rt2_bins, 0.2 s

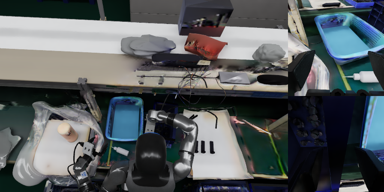R 310 -13 134, 26 -3 -97, 14 99 1, 45. L 161 270 151, 88 -39 -28, -39 -92 6, 81. Camera -121 44 1081, 54 0 -84, 3 -100 3

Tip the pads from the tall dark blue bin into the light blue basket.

0 128 128 127 128 127 128 125 128 128 128 128 128 128 1
